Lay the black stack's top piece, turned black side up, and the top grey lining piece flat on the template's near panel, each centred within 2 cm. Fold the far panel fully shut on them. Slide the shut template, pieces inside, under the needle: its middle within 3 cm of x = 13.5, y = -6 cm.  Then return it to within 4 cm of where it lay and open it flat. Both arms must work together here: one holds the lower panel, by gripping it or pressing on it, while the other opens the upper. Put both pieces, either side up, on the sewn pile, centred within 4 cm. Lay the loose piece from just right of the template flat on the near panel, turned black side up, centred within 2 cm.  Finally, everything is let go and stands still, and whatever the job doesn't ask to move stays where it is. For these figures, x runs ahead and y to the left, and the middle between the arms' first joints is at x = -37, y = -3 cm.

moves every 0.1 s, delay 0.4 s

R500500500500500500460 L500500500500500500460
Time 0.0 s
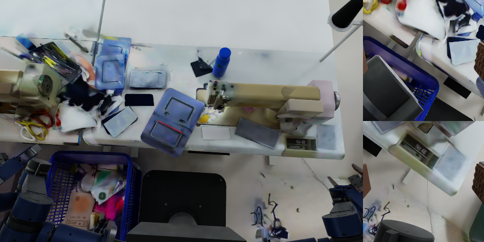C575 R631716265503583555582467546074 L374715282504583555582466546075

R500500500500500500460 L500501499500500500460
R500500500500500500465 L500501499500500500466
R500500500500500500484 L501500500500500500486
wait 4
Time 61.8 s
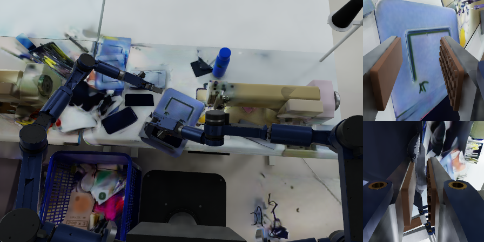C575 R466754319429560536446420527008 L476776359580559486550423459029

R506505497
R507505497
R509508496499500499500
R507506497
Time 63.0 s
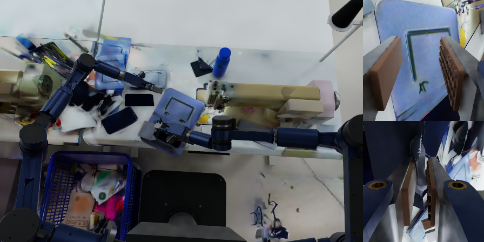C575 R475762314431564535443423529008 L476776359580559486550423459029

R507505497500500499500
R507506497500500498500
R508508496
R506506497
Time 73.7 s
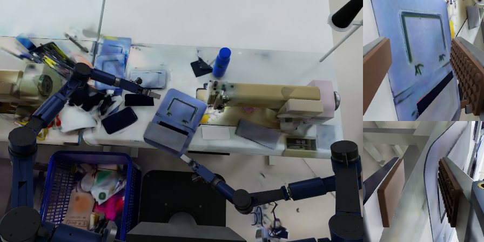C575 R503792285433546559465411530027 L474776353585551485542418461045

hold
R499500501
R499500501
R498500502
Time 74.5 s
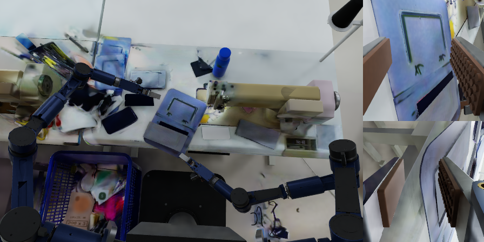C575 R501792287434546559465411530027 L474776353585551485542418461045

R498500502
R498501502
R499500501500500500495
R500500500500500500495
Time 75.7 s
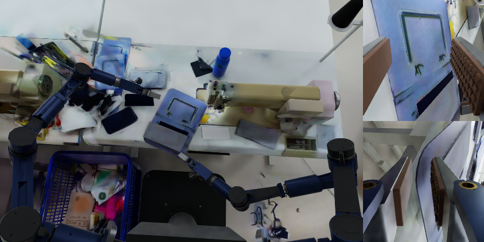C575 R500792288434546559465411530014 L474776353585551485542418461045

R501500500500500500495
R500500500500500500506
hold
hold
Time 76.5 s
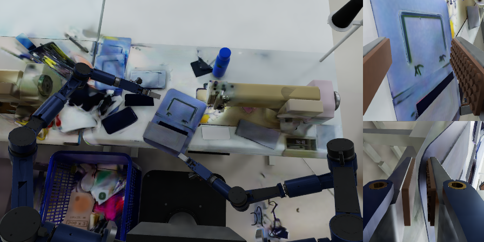C575 R500792288433546559465411530008 L474776353585551485542418461045

R494501494
R496500495
R497500496502500500500
R497501496
R496501496
R496500497
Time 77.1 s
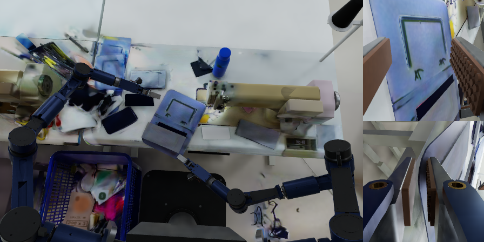C575 R498792286433545559466411530008 L474776353585551485542418461045

R497500497501500499500
R499501498
R498501498502499500500
R498501498504499500500
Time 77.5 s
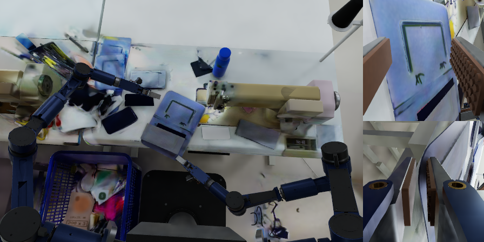C575 R497792285433545560466410528008 L474776353585551485542418461045

R499502498504500499500
R498502497
R498501497502500500500
R498501499503500500500
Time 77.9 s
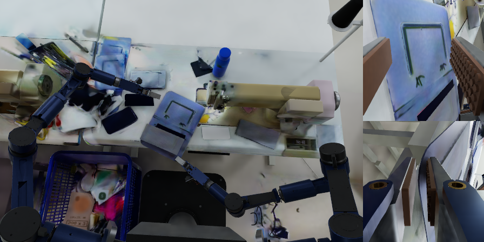C575 R496793284434543561465410526008 L474776353585551485542418461045

R499502498
R499501498502500500500
R499501499503500500500
R500503500504500499500
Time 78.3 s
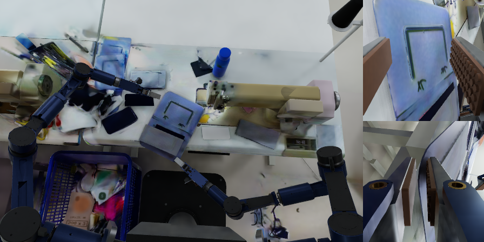C575 R495793283434541563465409522008 L474776353585551485542418461045

R500503500505500499500
R500503500505500500500
R500503500505500500500
R501503499504500499500
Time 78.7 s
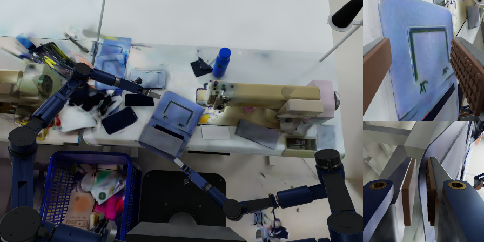C575 R495793283434538564465408519008 L474776353585551485542418461045

R500502499
hold
hold
hold
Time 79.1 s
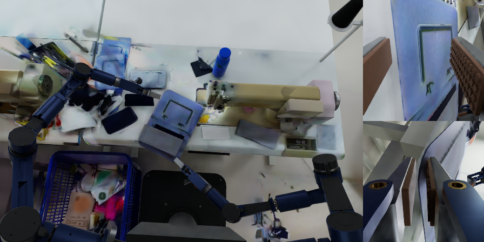C575 R495794283434534567465407512008 L474776353585551485542418461045

hold
R500501500
R500502500
R501502500
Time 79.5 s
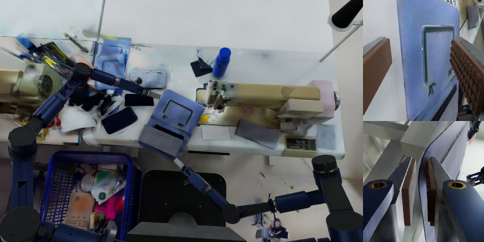C575 R495794283434533567464407511008 L474776353585551485542418461045

hold
hold
hold
hold
L505502500
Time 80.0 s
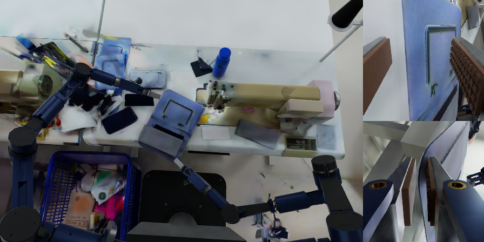C575 R495795283434533567464407511008 L474776353585551485542418461045

L510504500
L513505500499500500500
L514505500
L514505500499499500500
L513505500
L512504500499500500500
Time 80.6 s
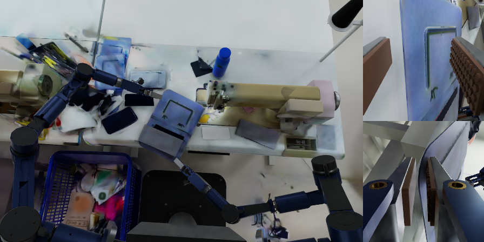C575 R495795283434533567464407511008 L476777353585551485542418461045

L513504500
R499498500498500500500 L506499498505505498495
R499497499495500501500 L498493494511509496495
R500496499493500501500 L494491494513511496492
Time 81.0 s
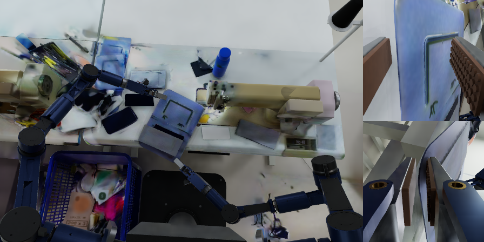C575 R495795283434533567464407511008 L482780353585551485543418462045

R501495501493500500500 L493491495513512497492
R500495501493500500500 L493492495513511496492
R499495501493500500500 L493493492513512495492
R500495501493500501500 L493493490512512495492
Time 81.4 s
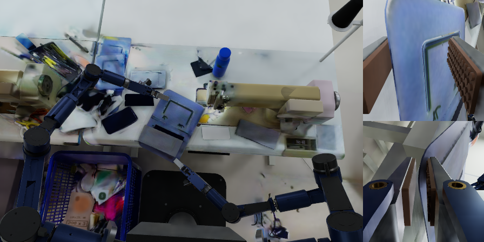C575 R494794282434536566465408516008 L483779352585549483536421450040

R500495501493500501500 L493494491512511495495
R500497501496500500500 L495497494507506497500
R500498501 L495496494507506497500
L494494491511510496500
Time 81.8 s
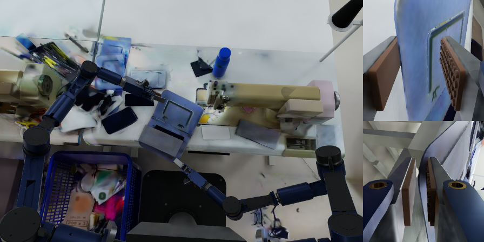C575 R495793282434544561465410526008 L480775349585547477520431430028

L496496494507507497500
L496496493507507497500
L494494490511509496500
L496496493508506497500
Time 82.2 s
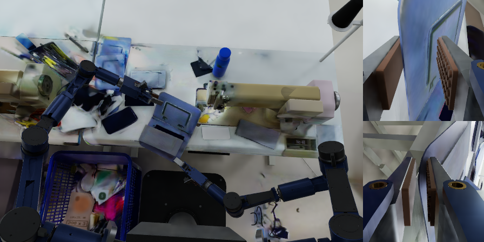C575 R495792283434546559465411531008 L478773346585546473506441419025

L495496493508507497495
L494496490512510495495
L495497494507506497495
L495498494507506497500
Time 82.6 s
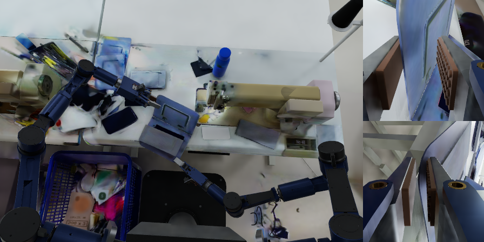C575 R495792283434546559465411531008 L476771342583545468493452413025

L495498491512510495500
L494497490513511494495
L494498489513511494495
L494499489514510494494
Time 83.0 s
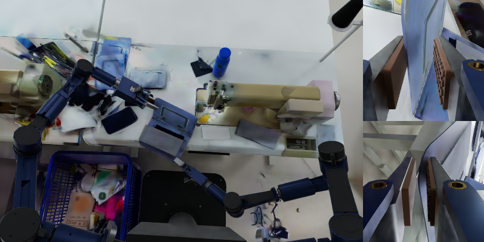C575 R495792283434546559465411531008 L474769339582545466481465408019

L494499490514508493500
L494499490514508493500
L494500489514508493500
L494501489515508493500
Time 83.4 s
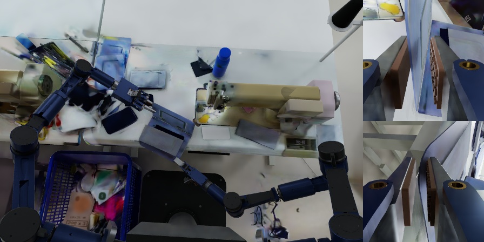C575 R495792283434546559465411531008 L472768334580545461463486408014

L494502489515508493500
L494502489514508493500
L495502489514508493500
L495503488514508493505
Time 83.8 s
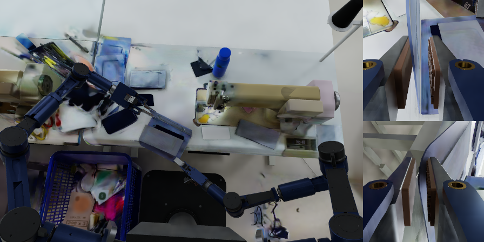C575 R495792283434546559465411531008 L470768330580545461451511413012

L495504487514508494505
L496503493508505497500
L496504493508504496500
L496506490512507494500
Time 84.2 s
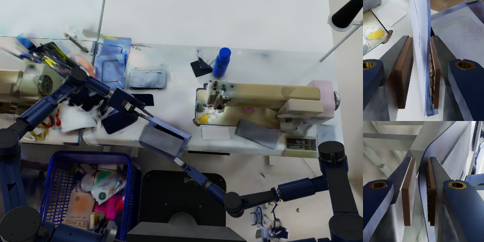C575 R495792283434546559465411531008 L468769325580545461444536425012

L496504492508505496500
L497505493508504497500
L496508490512507495500
L496505492508505496500
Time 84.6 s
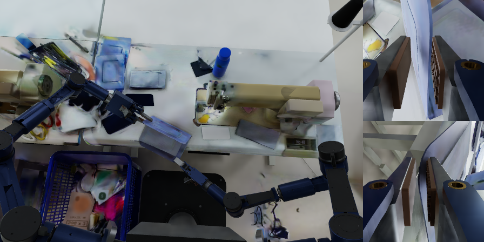C575 R495792283434546559465411531008 L466771321580546461441551438015

L497506493508504497506
L497509491512507496506
L497506493509505497500
R500500500500500500515 L497507494509505497500
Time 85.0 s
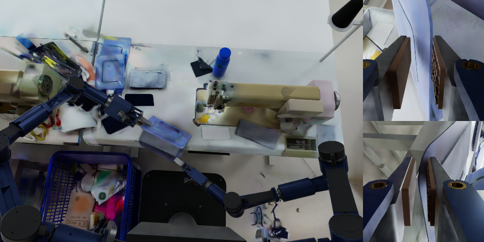C575 R495792283434546559465411531008 L465773318580546461440563452015

R500500500500500500515 L496510493512507495500
R500500500500500500512 L497508494508505497500
R504500496 L496508494508505497500
R508500493 L495510494511507495500
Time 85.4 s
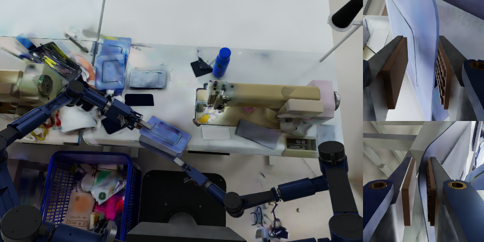C575 R495792283434546559465411531009 L464776315579548462440573467020

R507501494 L496508496508505497500
R508501495 L494508498508504497500
R510500494500499500500 L492510497511506496500
R508500495 L494508498508505497500
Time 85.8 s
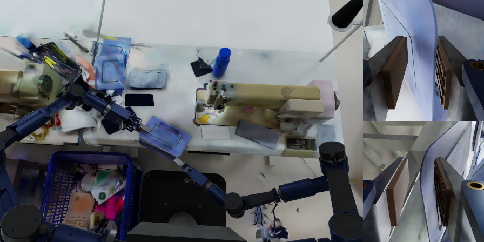C575 R496792282434547559465411531020 L462779312579548462443580484020

R507499502500497500505 L493503501505503498500
R507498506500494500505 L490501502505503498500
R509498508501495500500 L490501502504503498500
R507498508501496500500 L492499503502501499507
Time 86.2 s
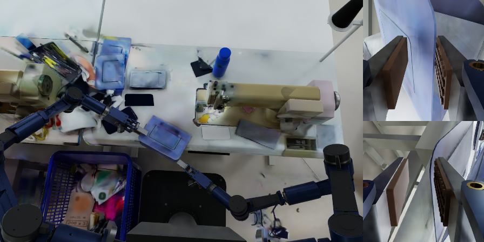C575 R499792279434547558465411531020 L460783311578550462446584500020

R505498508500496500500 L493498504501500500507
R505498508500496500500 L493498504500500500505
R504498507501497500500 L494498503
R503499504 L496499502
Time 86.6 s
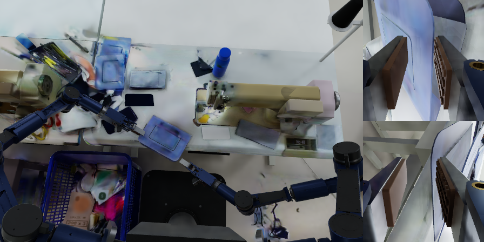C575 R502792281429546554463411528024 L456784312578550463449586508021

R502499503500498500506 L496499502500500500505
R502499504500497500506 L496498502500500500505
R503499506501497500505 L496498502
R503499504 L497499502
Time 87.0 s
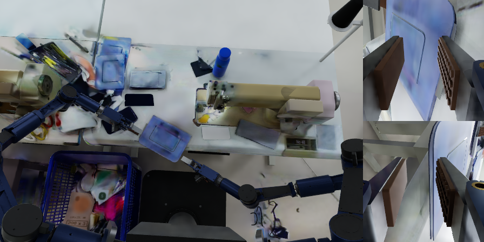C575 R504791283427546550462411526024 L454783313578550462449586508026

R503499504500498500500 L497499502
R502499503 L497499502
R502499504500498500500 L497499501
R501499502 L498499501
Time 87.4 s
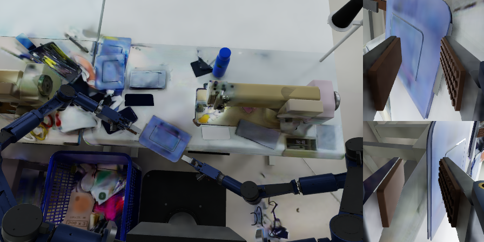C575 R504791285425546547461411524028 L452783313578550462449585508030

R502499503
R502499502
R501500502500499500500
R501500502500498500500
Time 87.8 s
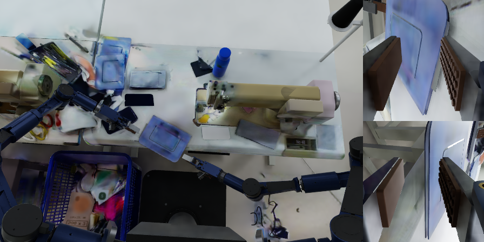C575 R505790286423545545461411523028 L451782314578550462449585508030

R502499503
R502499503500499500500
R501499502
R501499502501498500500
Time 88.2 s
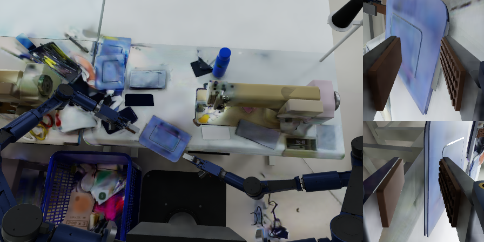C575 R505790286423545544460411522028 L451782314578550462449585508030

R501500502
R502500503
R501499502500499500500
hold
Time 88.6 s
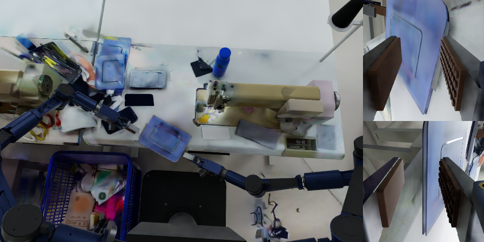C575 R506789287422545542460411522028 L451782314578550462449585508030

hold
hold
hold
hold
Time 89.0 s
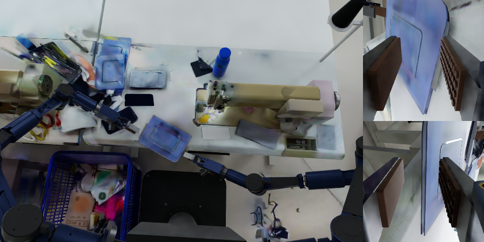C575 R506789287421545541460411521028 L451782314578550462449585508030

R497502502
R494503503500501500500
R494502503
R494502502
R495502503
R495502502
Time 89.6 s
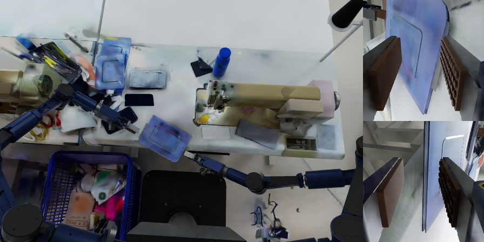C575 R506790289421545542460411520028 L451782314578550462449585508030

R495501502
R497500501
R497501501
R496501502
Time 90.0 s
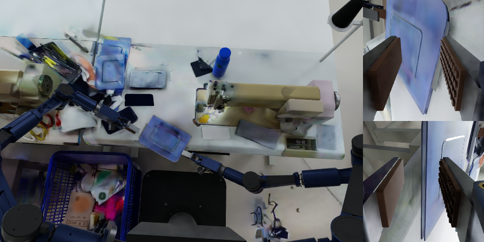C575 R504791290421545542460411521028 L451782314578550462449585508030

R496501502
R497501501
R497501501
R497501501
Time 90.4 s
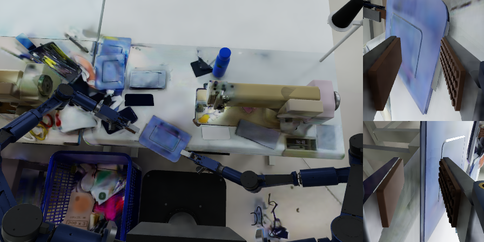C575 R502791291421545542460411521028 L451782314578550462449585508030

R498500501
hold
R499500500
R498501501
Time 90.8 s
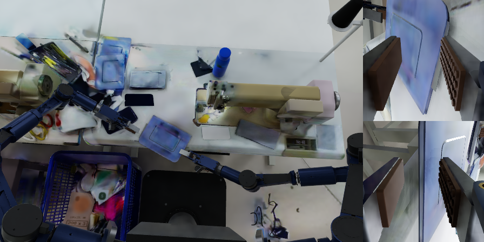C575 R501792291421545542460411521028 L451782314578550462449585508030

R497501501
R497501501
R498501501
R498500501
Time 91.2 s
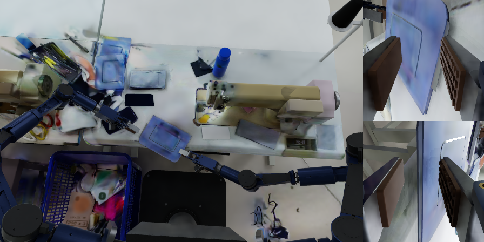C575 R501792292421545542460411521028 L451782314578550462449585508030

R498500501
R498501501
R498501501
R498500500500501500495
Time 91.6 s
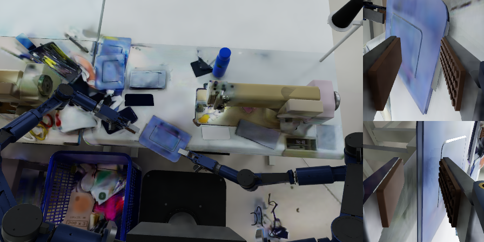C575 R500792292421545542460411521028 L451782314578550462449585508030

R499500500500501500495
R500500500500500500492
R500500500500500500492
R500500500500500500492
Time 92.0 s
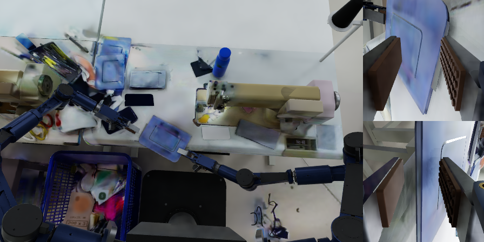C575 R499792292422545542460411521028 L451782314578550462449585508030

R500500500500500500492
R500500500500500500492
R500500500500500500493
R500500500500500500494
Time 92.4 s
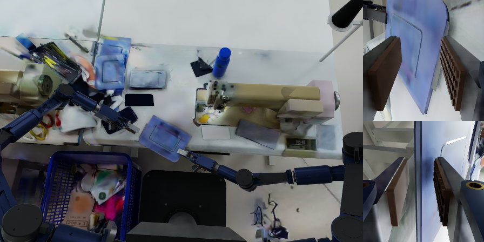C575 R499792292422545543460411521019 L451782314578550462449585508030

R500500500500500500495
R500500500500500500495
R500500500500500500506
hold
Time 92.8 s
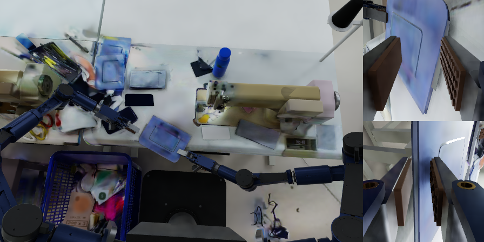C575 R499792292421545542460411521014 L451782314578550462449585508030

hold
hold
R500495501498500498500
R500490501497500495500
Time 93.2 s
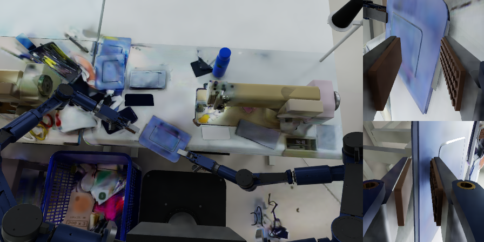C575 R499792292421545542460411521014 L451782314578550462449585508030

R499486501497500494500
R499486501497500494500
R503489505497502496500
R507493508498503498500
R509497509500503499500
